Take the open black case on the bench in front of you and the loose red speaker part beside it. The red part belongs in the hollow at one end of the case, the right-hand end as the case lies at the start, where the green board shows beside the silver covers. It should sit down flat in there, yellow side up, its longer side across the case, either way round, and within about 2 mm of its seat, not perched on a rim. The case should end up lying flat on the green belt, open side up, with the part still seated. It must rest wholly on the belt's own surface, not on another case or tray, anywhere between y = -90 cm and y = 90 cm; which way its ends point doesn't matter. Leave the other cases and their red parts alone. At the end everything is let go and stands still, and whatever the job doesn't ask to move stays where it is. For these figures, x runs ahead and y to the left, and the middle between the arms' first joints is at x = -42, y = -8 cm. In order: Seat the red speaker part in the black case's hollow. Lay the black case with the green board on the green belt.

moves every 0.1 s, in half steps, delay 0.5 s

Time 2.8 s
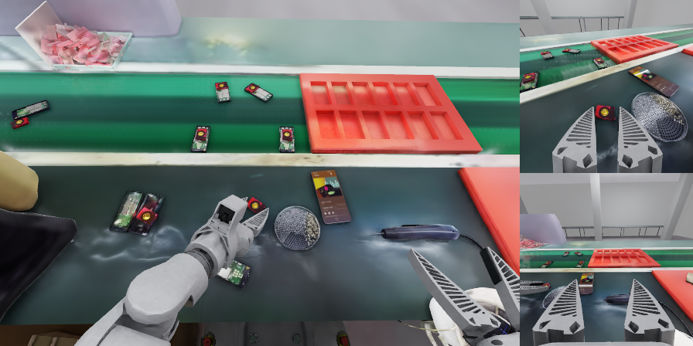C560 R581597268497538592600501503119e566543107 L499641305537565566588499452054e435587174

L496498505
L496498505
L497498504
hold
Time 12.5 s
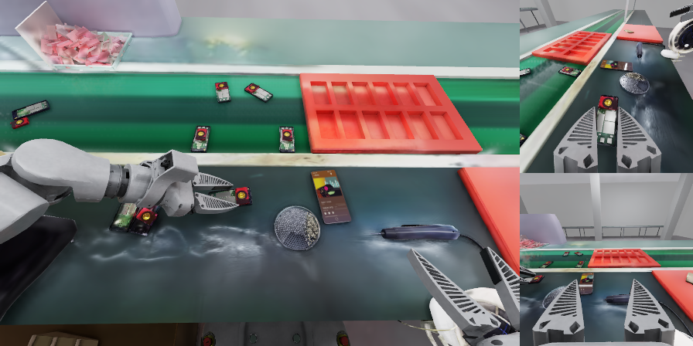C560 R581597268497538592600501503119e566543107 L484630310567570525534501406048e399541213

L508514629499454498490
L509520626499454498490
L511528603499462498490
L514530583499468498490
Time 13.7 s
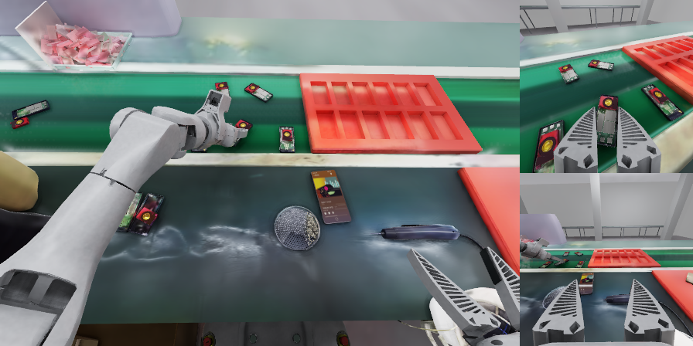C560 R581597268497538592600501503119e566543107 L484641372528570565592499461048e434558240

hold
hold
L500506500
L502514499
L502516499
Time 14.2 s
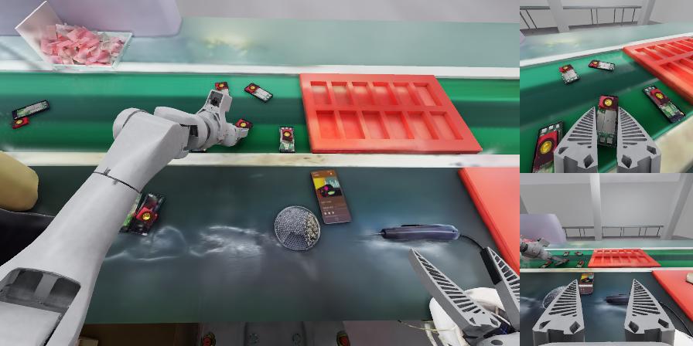C560 R581597268497538592600501503119e566543107 L484641373528570566592500461048e434558241

L501516497
L501512497
L503510496
L504508495
L504506495
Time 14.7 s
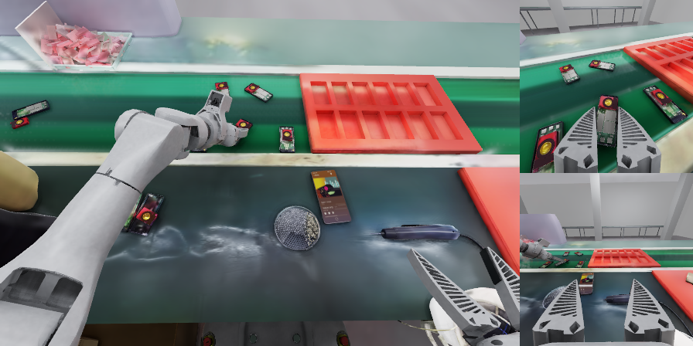C560 R581597268497538592600501503119e566543107 L484641373528570566592500462048e435558241

L504506495
L504506495
L503504496
hold
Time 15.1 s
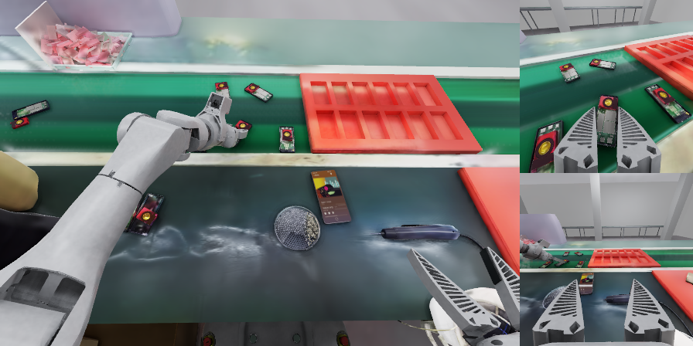C560 R581597268497538592600501503119e566543107 L483643373527570566592500462048e435558241

hold
hold
L500500500500500500516
L500498500500500500516
L499492498500500500512
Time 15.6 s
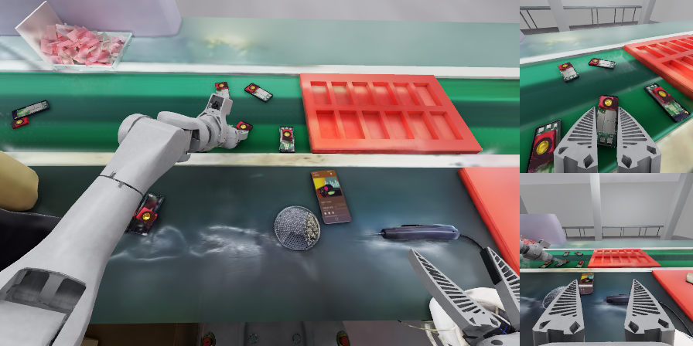C560 R581597268497538592600501503119e566543107 L484643373528570566592500462048e435559241

L497486495
L491468487
L487452480
L485446476
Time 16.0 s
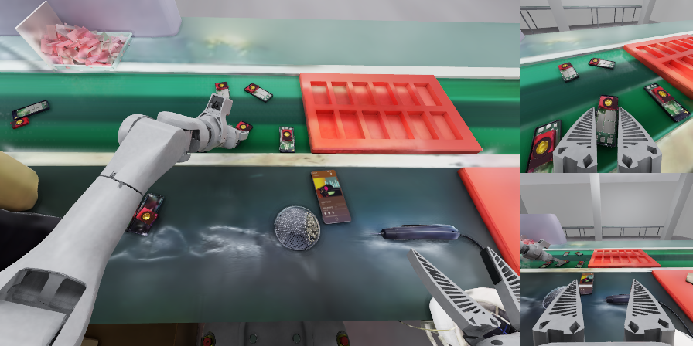C560 R581597268497538592600501503119e566543107 L484643373528570566592500461056e435559241

L485448476
L488462481
L491476487
L494490492
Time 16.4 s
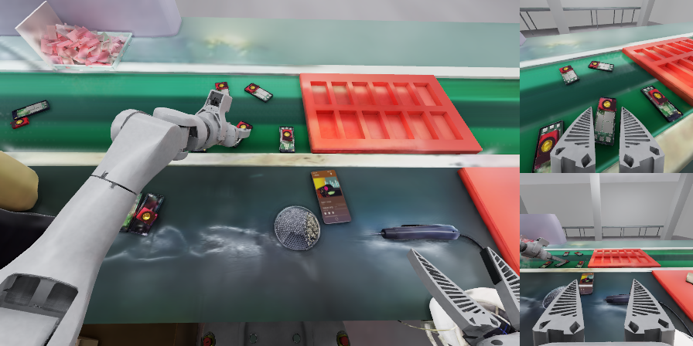C560 R581597268497538592600501503119e566543107 L484638372528570566592500461062e433559239

L494498497
L495500498
L496500497
hold
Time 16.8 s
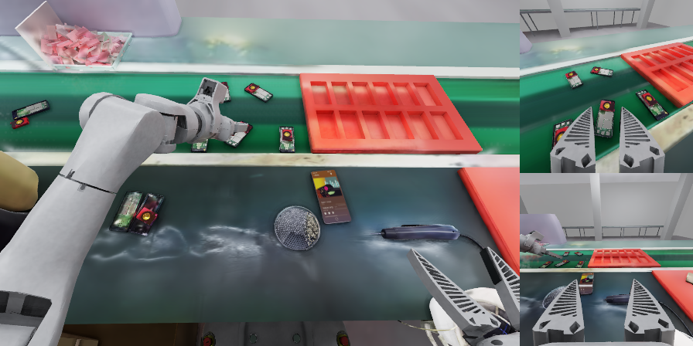C560 R581597268497538592600501503119e566543107 L482628368528570566592500461062e429559236

L496500497
hold
hold
hold
hold
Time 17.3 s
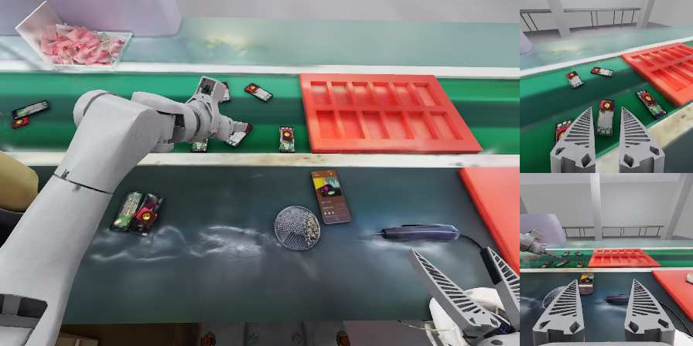C560 R581597268497538592600501503119e566543107 L482628367528570566592500461062e428559236

hold
hold
hold
hold
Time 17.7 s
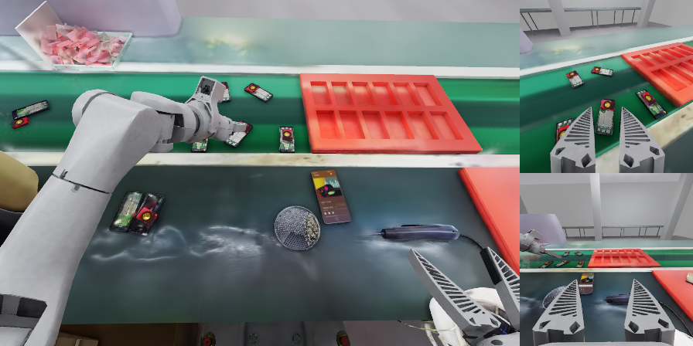C560 R581597268497538592600501503119e566543107 L482628367528570566592500461062e428559236

hold
hold
hold
hold
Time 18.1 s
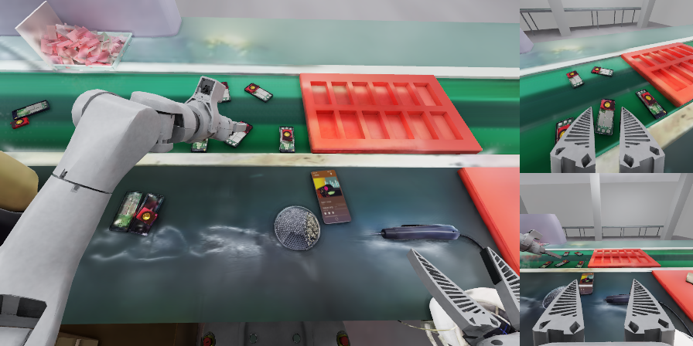C560 R581597268497538592600501503119e566543107 L482628367528570566592500461062e428559236

hold
hold
hold
hold
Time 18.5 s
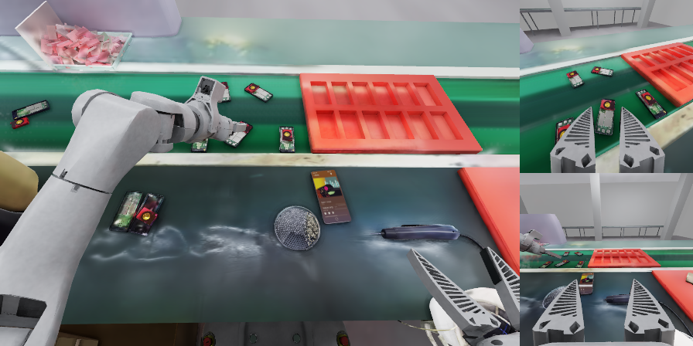C560 R581597268497538592600501503119e566543107 L482628367528570566592500461062e428559236

done
